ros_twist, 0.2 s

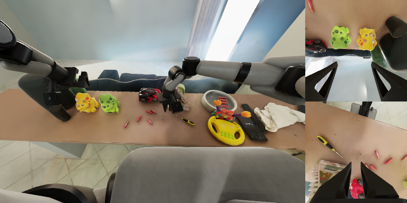R 379 -18 98, -14 -4 -99, -22 97 -1, 24. L 408 387 228, 46 2 -89, -3 100 1, 90. Base. Camera 64 61 491, 69 -1 -73, 0 -100 0

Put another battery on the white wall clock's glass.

right_twist: {linear: {x: -0.028, y: 0.138, z: -0.035}, angular: {x: -0.01, y: 0.06, z: 0.73}}
right_gripper: {position: 0.025}
left_twist: {linear: {x: 0.000, y: 0.000, z: 0.000}, angular: {x: 0.00, y: 0.00, z: 0.00}}
left_gripper: {position: 0.090}
cmd_vel: {linear: {x: 0.000, y: 0.000}, angular: {z: 0.00}}
